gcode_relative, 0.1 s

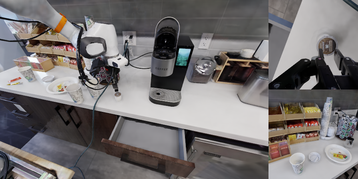R 524 -316 99, 3 -1 -100, 90 44 2, 26. Camera 57 -590 495, 75 26 -61, 31 -95 -3

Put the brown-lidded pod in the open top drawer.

G91 G1 X0.2 Y-0.3 Z0.4 A-0.1 B-0.2 C0.1 S26.0
